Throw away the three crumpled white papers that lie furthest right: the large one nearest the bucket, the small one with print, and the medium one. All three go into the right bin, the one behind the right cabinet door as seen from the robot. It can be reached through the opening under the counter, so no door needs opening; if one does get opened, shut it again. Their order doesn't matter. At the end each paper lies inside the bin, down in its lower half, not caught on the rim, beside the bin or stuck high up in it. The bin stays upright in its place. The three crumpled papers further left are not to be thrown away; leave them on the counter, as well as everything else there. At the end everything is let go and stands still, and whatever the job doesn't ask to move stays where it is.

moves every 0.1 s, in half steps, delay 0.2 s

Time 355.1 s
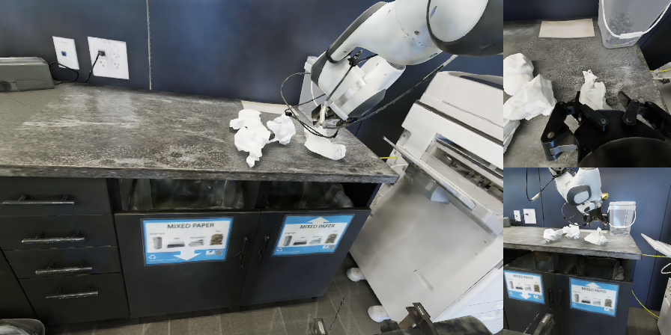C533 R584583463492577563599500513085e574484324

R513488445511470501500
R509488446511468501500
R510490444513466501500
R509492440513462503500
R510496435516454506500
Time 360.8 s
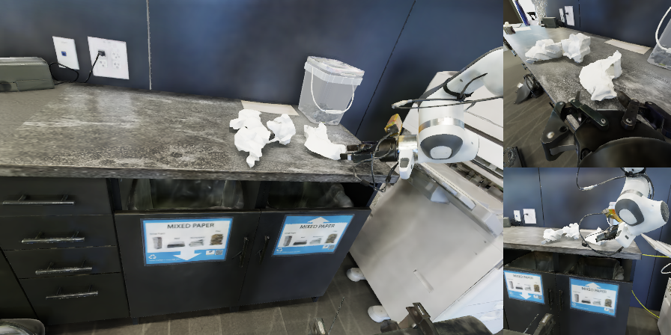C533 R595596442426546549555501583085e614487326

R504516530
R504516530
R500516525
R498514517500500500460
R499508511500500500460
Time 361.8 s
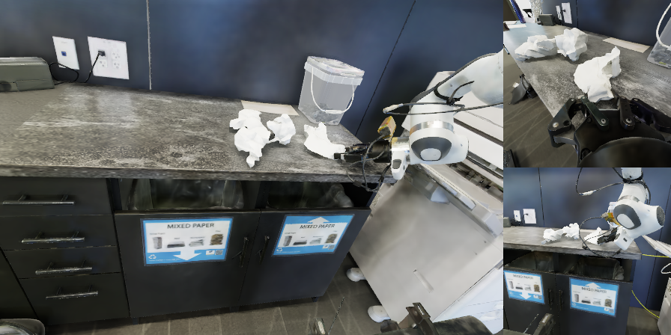C533 R595599447427546550556500583050e613491329

R499496496498500500460
R499496496498500500460
R501496496
R499496496
R499496496
R499496496
R500482494
R502470493
R501448489
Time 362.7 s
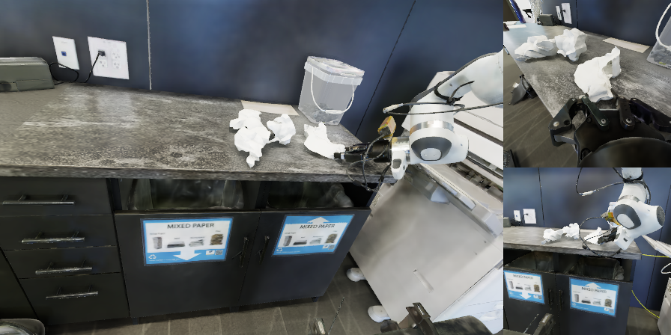C533 R595598447427546550556500583050e613490328

R501430481
R500444477
R499464473
R499488473
R500504475
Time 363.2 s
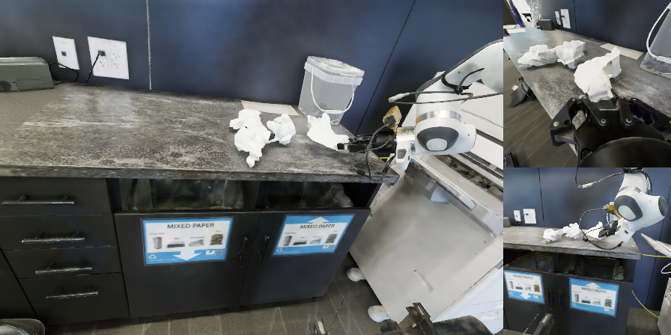C533 R596588448427545552558499582050e613486326

R498508478
R499508482
R500502485
R499498490
R499494494
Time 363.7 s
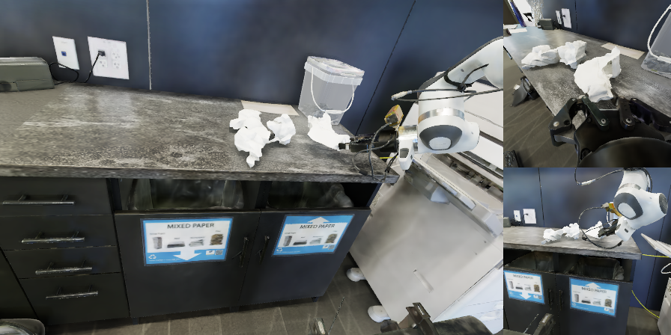C533 R596589446427546550557500582050e612484325

R497494497
R498496499
hold
hold
hold
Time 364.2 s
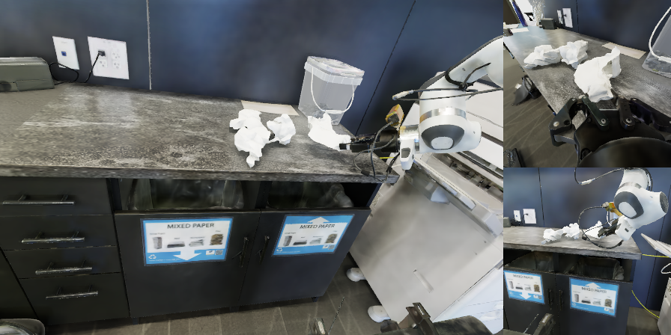C533 R596588445427546550556500583050e612484324

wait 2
R503500472500496500490
R504498441500492500490
R507496416500490500490
R509490399502488500490
R508488395503486497490
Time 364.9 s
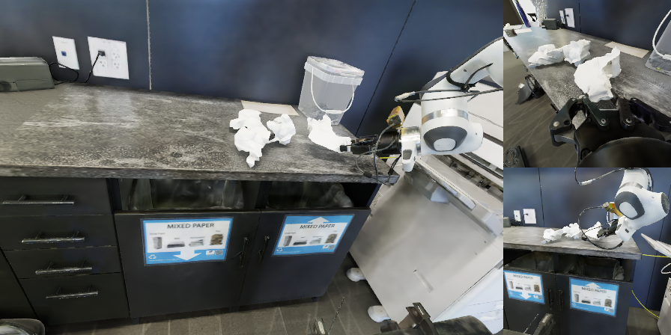C533 R596589440425547547554502584050e613482323

R507486391503486497490
R505486391503486497490
R503486392503486497490
R502488419504490499490
R504488420506490499490
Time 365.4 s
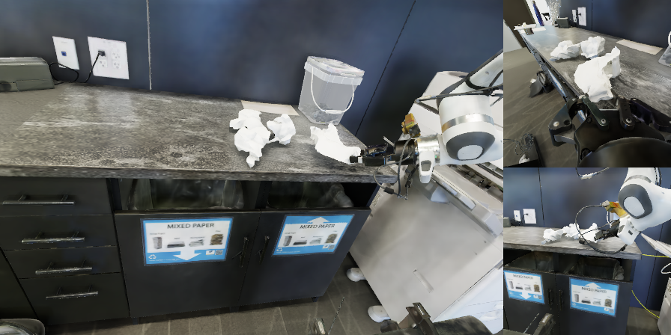C533 R598589421421547540547504588050e614474317

R503490417505488497490
R507492405503486497490
R506490428505490497490
R508490426506490499490
R507492422506490499490
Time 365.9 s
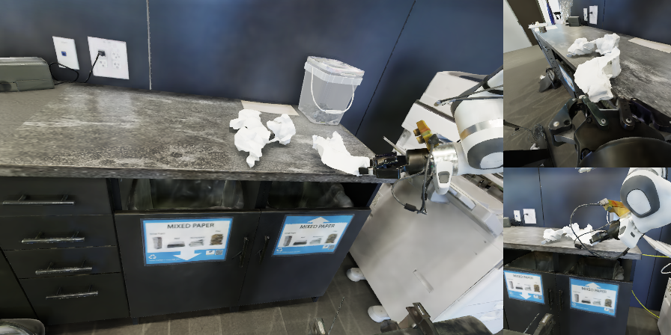C533 R598589406419548534541505591050e614469311

R508494409503488497490
R507494432503490497490
R509496430503490497490
R508500426503490497490
R509506413503490497490
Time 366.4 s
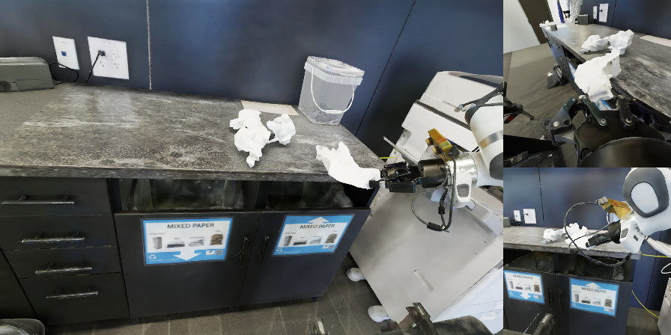C533 R599589392417549528536507593050e614465306

R508504436503492497490
R507516438501494496490
R505528441499496494490
R504536441498496492490
R504558450494502491490
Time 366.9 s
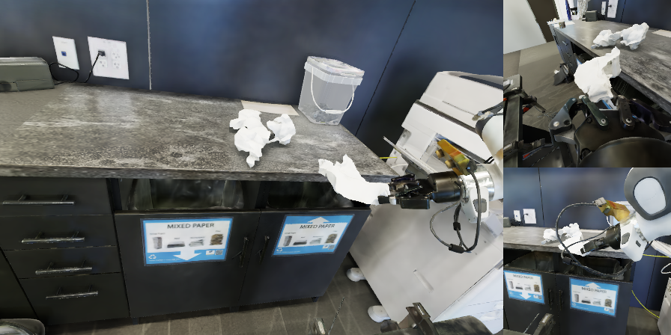C533 R600592378416550522531510594050e614463303

R505576462493508487490
R505592472490510486490
R505576488493508489490
R500584506494516491490
R495594520491522490490
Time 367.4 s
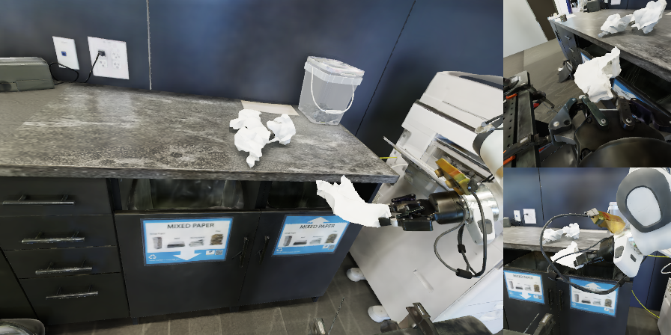C533 R599602367418554520534518592050e615464305

R492604525489526490490
R487610536488534495490
R483610548489540499490
R491586544494532500490
R492576558499534502490
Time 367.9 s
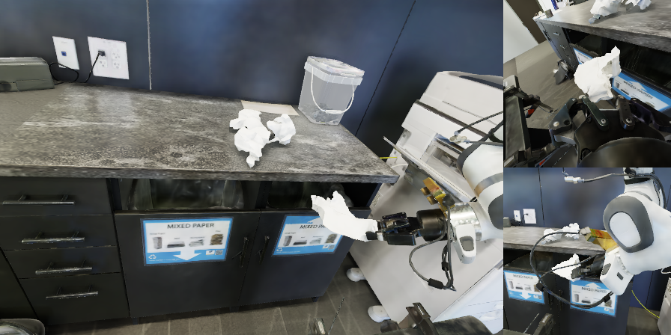C533 R596616369422555529549526583050e616470311

R493566576503538505490
R492562597510542506490
R488560606512540505490
R494554588511532503490
R495550592511528501490
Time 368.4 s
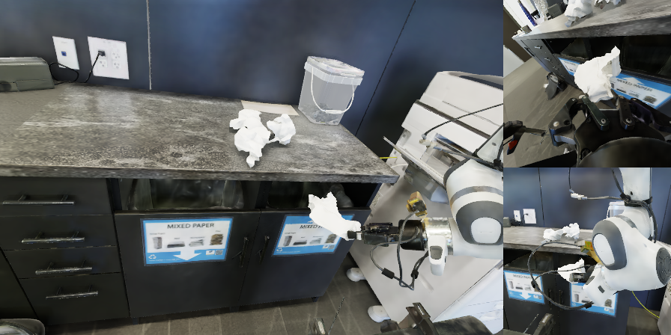C533 R592624379427550547565531569050e618478318

R496548598512526499490
R496542598512524499490
R493544603512524499490
R490546606512524497490
R489546602512522497490
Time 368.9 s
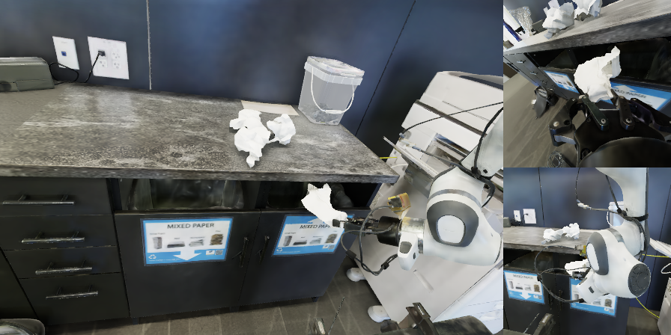C533 R589628393433543560574530561050e618485323

R488548604513522495490
R486548607513520495490
R484548607513520495490
R481544610515522494490
R479542613517524496490
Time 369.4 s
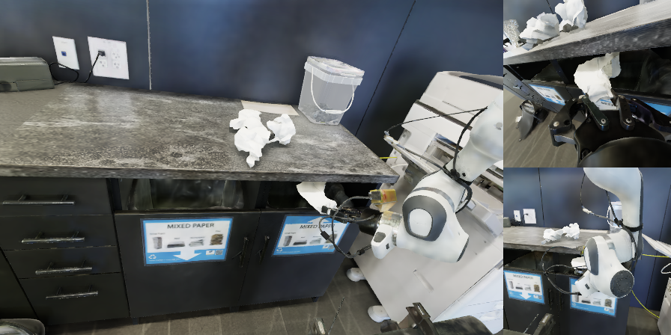C533 R586630410440536572580527553050e618493328

R482540606515522496490
R479540604518524497490
R482538606522524498490
R486534582518520497490
R488536573516520498490
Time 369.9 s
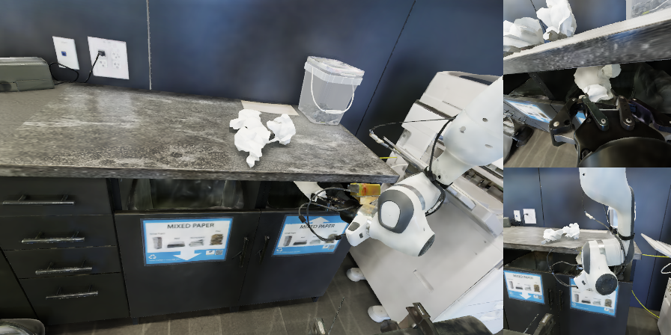C533 R582632428450527582586523545050e616502333

R491534568516520498490
R495530553512516497490
R495528536507512496490
R498528523503508495535
R500524516503506495535
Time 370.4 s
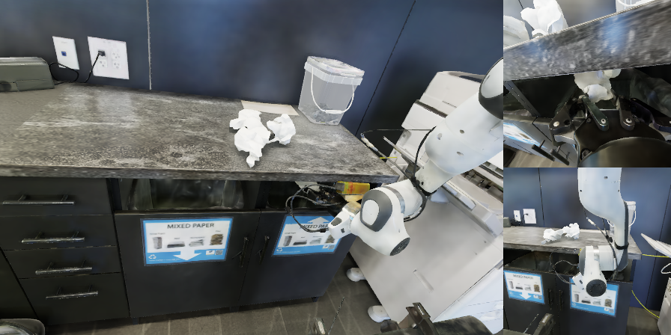C533 R580633437456519588589520540050e615510335

R501522512501506496535
R499522511501506496528
R498520507501504498519
R497516505500502498510
R499510504
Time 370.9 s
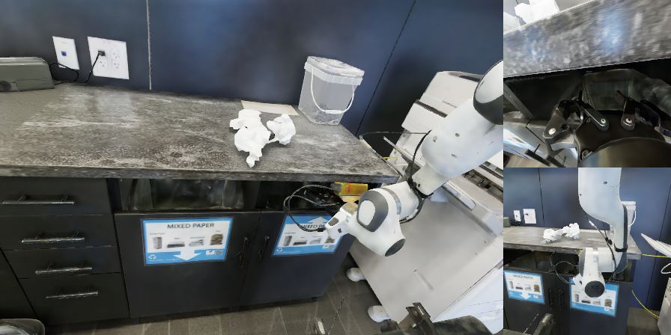C533 R580635439458518589590519538083e615512336

R501504504
hold
hold
hold
hold
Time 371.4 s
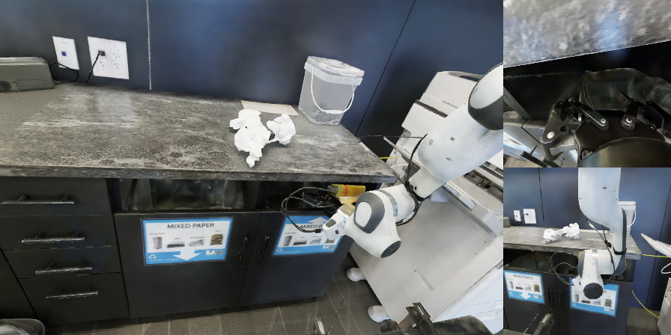C533 R580636439459518589591518538085e614514336

hold
hold
R506488474497498497500
R512476451496498493500
R520464425495496489500
R529452406494496485500
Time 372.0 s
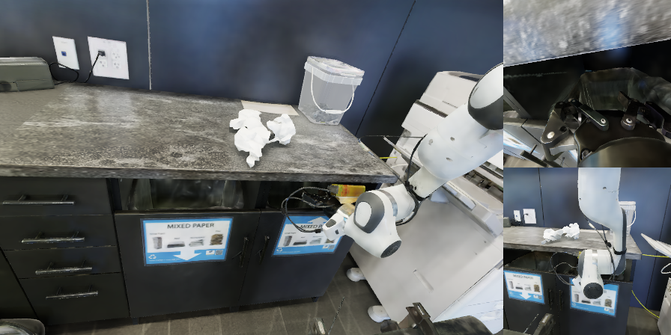C533 R579637438459519589591518538085e615512336

R532446401494494485500
R534436398494494483500
R533432395494492483500
R530428393492490484500
R528430392492488484500
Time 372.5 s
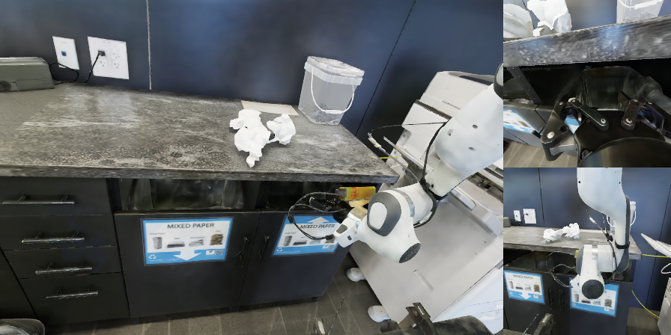C533 R584632426459526588591511539085e616501332

R526434398494488485500
R522440408495490487500
R517448421497492488500
R511456431498492492500
R510462442499492494500
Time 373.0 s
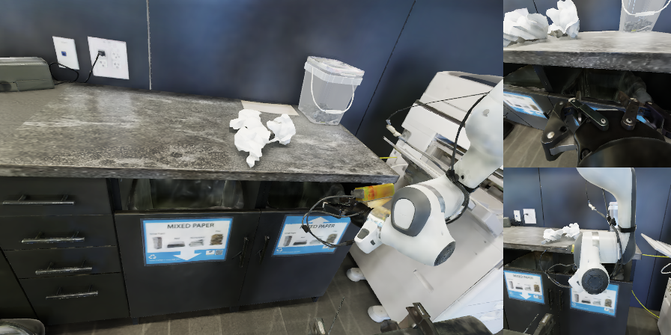C533 R589624412459534585590504542085e616487326

R509468448499492494500
R509472456499494496500
R508474461499494496500
R507474463499494496500
R507474463499494496500
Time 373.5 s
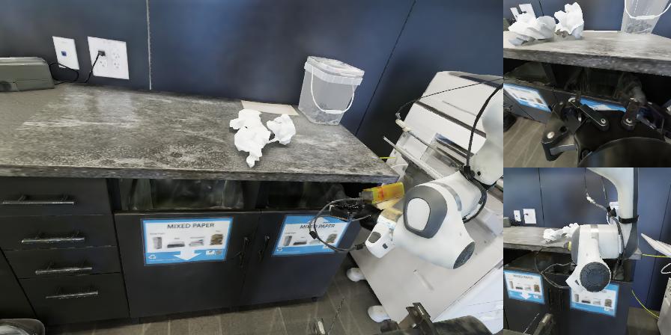C533 R590621406458537583590502544085e615481322

R508474465
R507478471
R506480476
R505482480
R503484481
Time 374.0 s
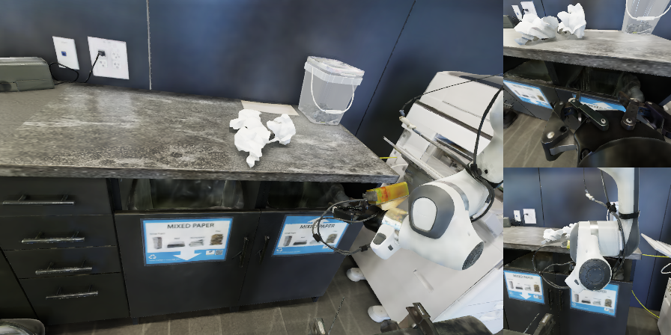C533 R591619403458538583589501545085e615479320

R504484483
R504484483
R505486486
R504488491
R501492496
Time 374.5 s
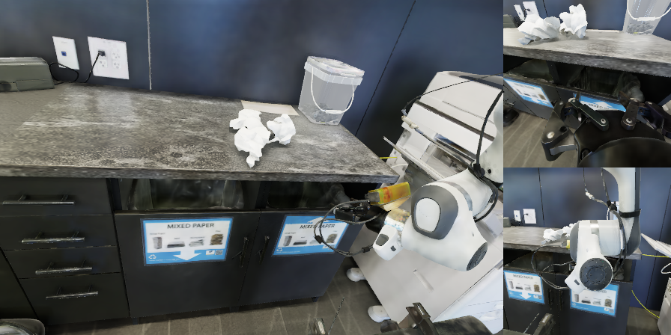C533 R591618401457538582589500546085e615478319

R498496499
R496498501
R497500503
R497500503
R497500503
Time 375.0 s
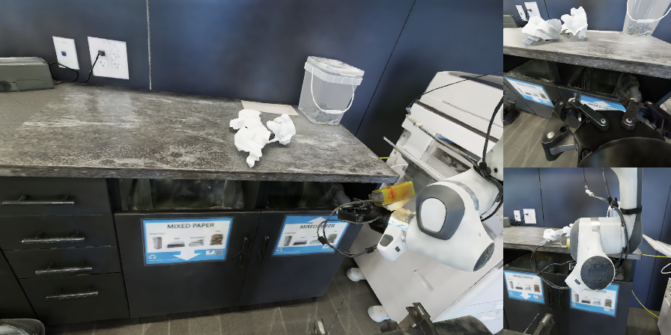C533 R592617400457538582588500547085e615477318

R497500503
R497500503
R497502503
R497502503
R496504501
R498504500
R498504500
R500504500
R500504500
R500504500
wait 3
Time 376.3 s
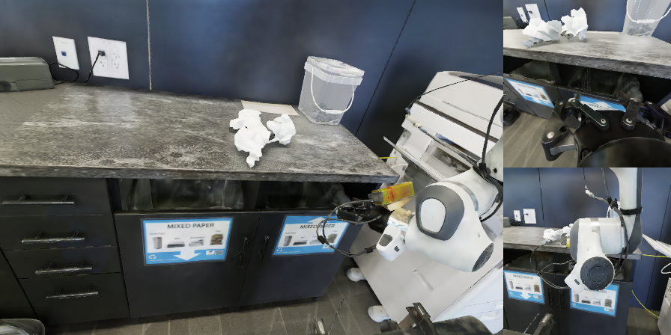C533 R591617400457538582588501547085e615477318

hold
hold
hold
hold
hold
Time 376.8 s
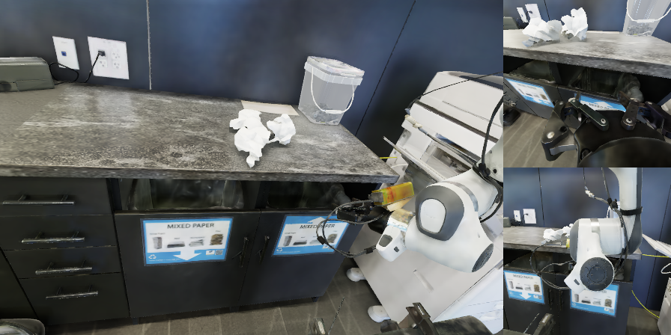C533 R591617400457538582588501547085e615477318

hold
hold
hold
hold
hold
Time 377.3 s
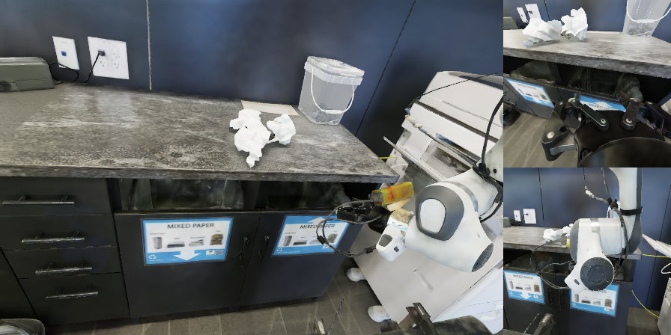C533 R591617401457537582588501547085e615477318

hold
hold
hold
hold
hold
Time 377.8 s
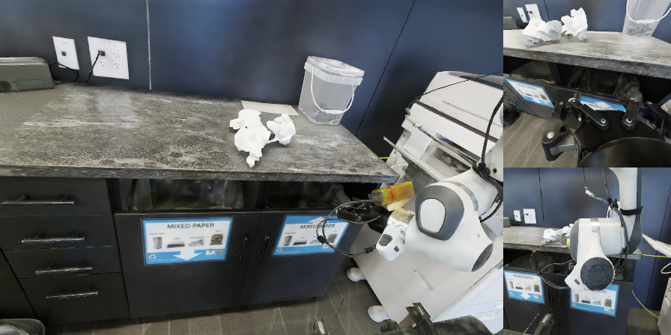C533 R591617401457537582588501547085e615477318

done
